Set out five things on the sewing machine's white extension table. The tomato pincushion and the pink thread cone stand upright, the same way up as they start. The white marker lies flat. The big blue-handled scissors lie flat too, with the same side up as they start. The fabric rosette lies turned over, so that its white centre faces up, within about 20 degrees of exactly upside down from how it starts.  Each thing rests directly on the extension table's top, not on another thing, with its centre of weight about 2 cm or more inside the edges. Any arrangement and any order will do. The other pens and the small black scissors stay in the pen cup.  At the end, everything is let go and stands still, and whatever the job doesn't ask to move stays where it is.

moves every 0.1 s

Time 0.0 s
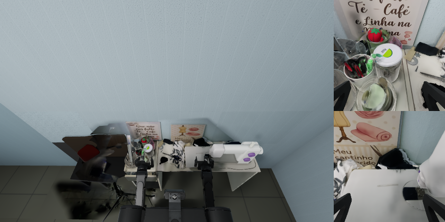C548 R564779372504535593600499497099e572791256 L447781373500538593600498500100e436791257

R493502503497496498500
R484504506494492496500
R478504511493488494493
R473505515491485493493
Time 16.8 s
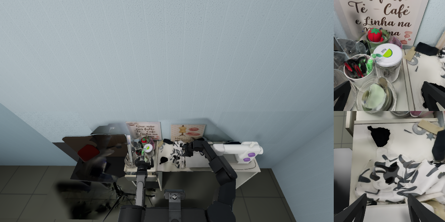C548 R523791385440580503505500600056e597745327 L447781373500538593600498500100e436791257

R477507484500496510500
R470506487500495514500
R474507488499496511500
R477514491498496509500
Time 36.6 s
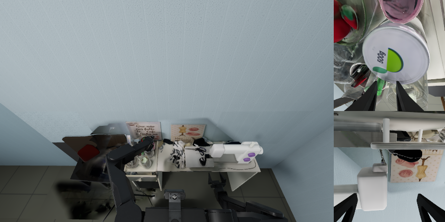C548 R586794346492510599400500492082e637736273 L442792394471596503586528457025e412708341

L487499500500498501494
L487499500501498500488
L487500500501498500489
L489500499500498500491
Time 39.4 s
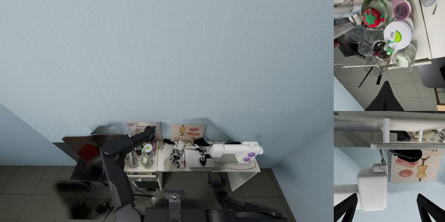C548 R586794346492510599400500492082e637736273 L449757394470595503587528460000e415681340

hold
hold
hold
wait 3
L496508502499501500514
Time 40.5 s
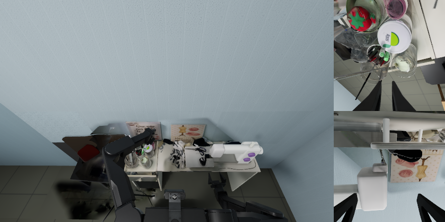C548 R586793346492510599400500492082e637736273 L448767394472596499585524453014e416686341

L484521508498499501510
L488521507497500500510
L488523505497499500506
L489517504
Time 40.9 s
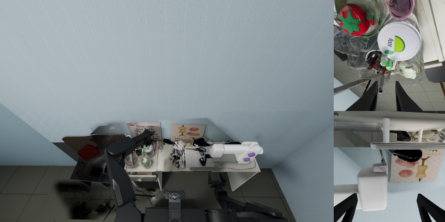C548 R586793346492510599400500492082e637736273 L443777396472596495584522451024e417691343

L491511504
L493508504
L493509503
L494509502499499500500
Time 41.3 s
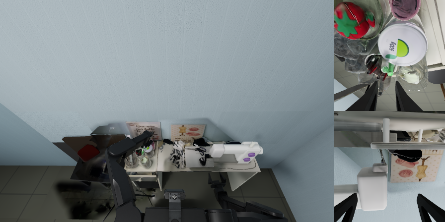C548 R586793346492510599400500492082e637736273 L441781396472596494584522451024e418693343

L494507502
L495506503
L495506502
L495506502
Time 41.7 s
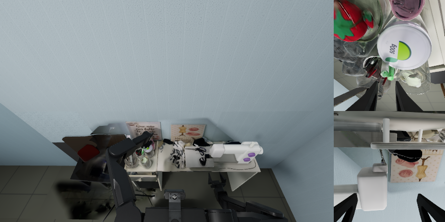C548 R586793346492510599400500492082e637736273 L440783396472596494584521451024e418695344

L496503502e496506499
L496500503e496505499
L499499502
L496497503
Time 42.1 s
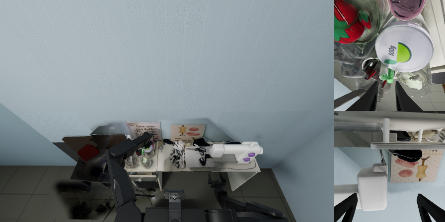C548 R586793346492510599400500492082e637736273 L440785396471595494584522450024e418697344

L496497504
L496497504
L496498502
L497499500
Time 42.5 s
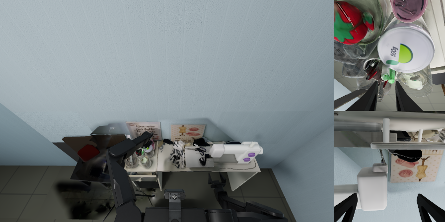C548 R586793346492510599400500492082e637736273 L440785397472596494584522451024e418697344

L497499500
L497499500
L496499500
L497499500
L498499500
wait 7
L498500500
L496504500
L494507499
L492511499
L491514498
L490513498
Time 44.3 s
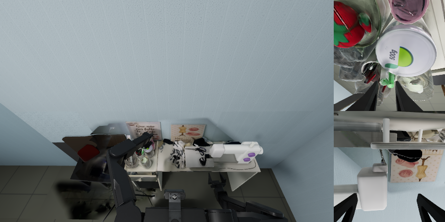C548 R586793346492510599400500492082e637736273 L440788397472596494584521451024e417699344

L490510498
L491509499
L491510499
L491509499
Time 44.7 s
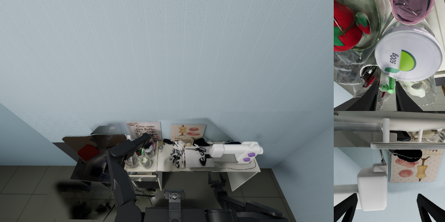C548 R586793346492510599400500492082e637736273 L439790397473596494584521451024e417700344

L492507498
L493506499
L493506499
L493505498e495506498
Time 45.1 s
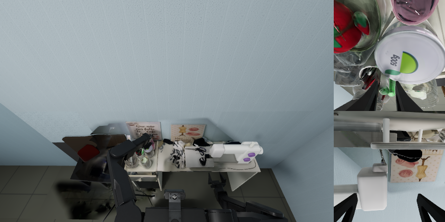C548 R586793346492510599400500492082e637736273 L438791397472596495584522451024e417701344

L494504499e495505498
L496504498
L494502499
L494501499
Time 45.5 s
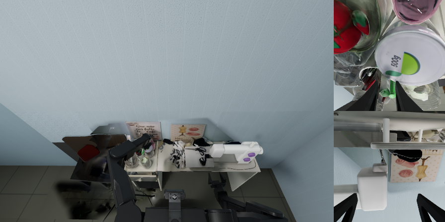C548 R586793346492510599400500492082e637736273 L438792396472596494584522451024e417702343

L495501499
L497502499
hold
hold
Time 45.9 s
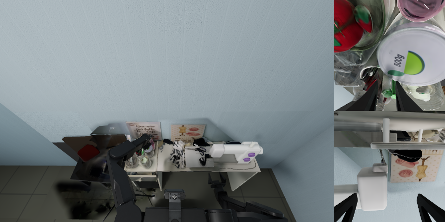C548 R586793346492510599400500492082e637736273 L437792396472596494585522451024e416702343

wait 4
L500501500
L500501500500501500494
L500501500500501500494
L500500500500500500488
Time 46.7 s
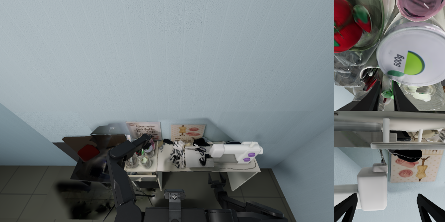C548 R586793346492510599400500492082e637736273 L437792396472596494584522451016e416702343

L500500500500500500490
L500500500500500500492
L500500500500500500493
L500500500500500500495
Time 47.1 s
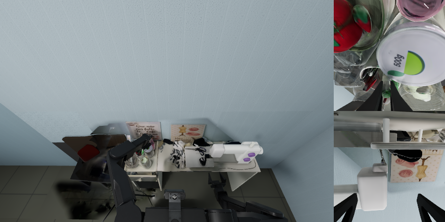C548 R586793346492510599400500492082e637736273 L437792396472596494584522451010e416702343

L500500500500500500495
L502494501500500500504
L503489501
L507479502
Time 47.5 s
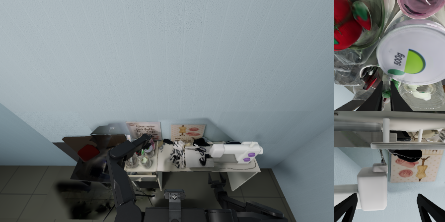C548 R586793346492510599400500492082e637736273 L437792396471595493584522451010e416702343

L510471503
L515460506
L517456506
L518453505
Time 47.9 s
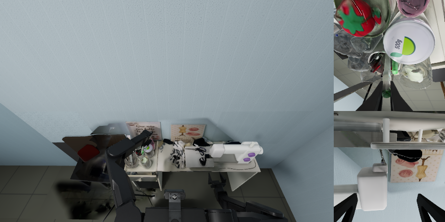C548 R586793346492510599400500492082e637736273 L440778397471595492585522452010e416694343

L520451505
L521449506
L523449506502502499500e513463499
L520468504502503499500e513473500
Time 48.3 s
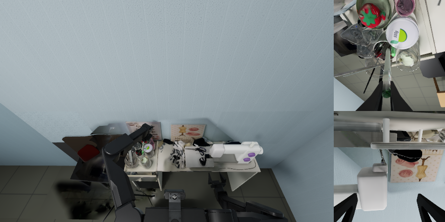C548 R586793346492510599400500492082e637736273 L443759399474596492587520454010e416684341

L514485503502505502500
L517501499499505501500
L517505497498504501500
L517503499499504501500
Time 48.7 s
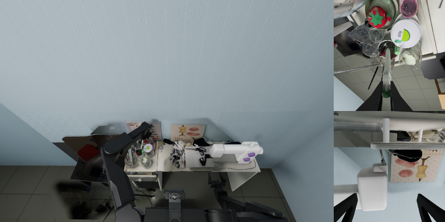C548 R586793346492510599400500492082e637736273 L442757399473596494587521455010e416681340

L517501500500504501500
L515501499500504500500
L510500499
L504499500
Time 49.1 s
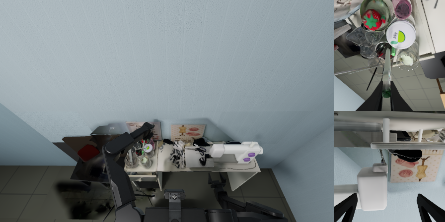C548 R586793346492510599400500492082e637736273 L445757399473596494585521452010e418681341

L503499501
L502499501
hold
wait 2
L509499499501501496500
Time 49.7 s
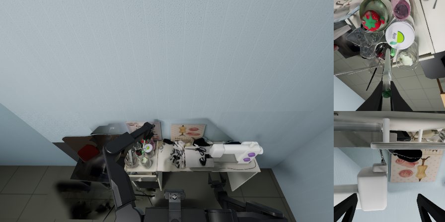C548 R586793346492510599400500492082e637736273 L447757399473596495585521451010e418681341

L518499498503503492500
L530497494504505487500
L534497491505505483500e489496494
L532499491506506482500e486498493
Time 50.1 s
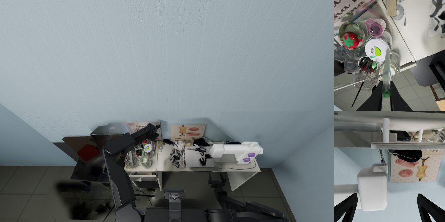C548 R586793346492510599400500492082e637736273 L462758398492600503583508445010e418681341

L525499491506507485500
L521502491507506485500
L518505491508506484500
L513514488507507486500
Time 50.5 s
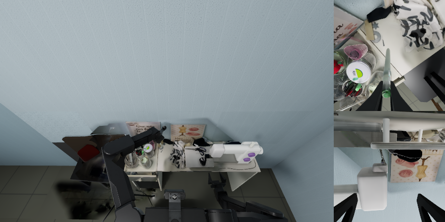C548 R586793346492510599400500492082e637736273 L478758395515598516575499434010e415683341

L513516489508508488500
L514513490509508488500
L515512490509507488500e481526494
L513513491509507488500e482528494
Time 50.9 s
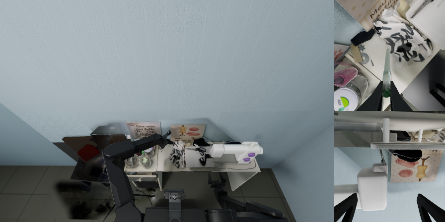C548 R586793346492510599400500492082e637736273 L491764392534590526563499422010e413691341

L515514490508507486500
L512514493508507488500
L512514495508507487500
L512518496508506486500
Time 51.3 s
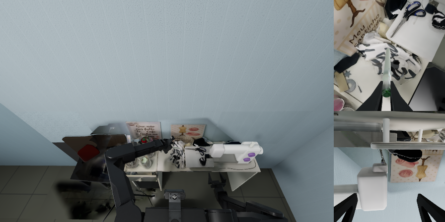C548 R586793346492510599400500492082e637736273 L503769388556577531549499413010e412701341

L513521495506505486500
L513523496505505486500
L514524500506504486500e500539496
L517526500505504485500e505541497
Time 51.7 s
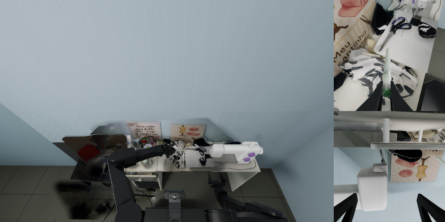C548 R586793346492510599400500492082e637736273 L510776385572562531540500408010e412712340

L524527496504505483500
L525526497505506485500
L523525499505505485500
L522527501505505485500
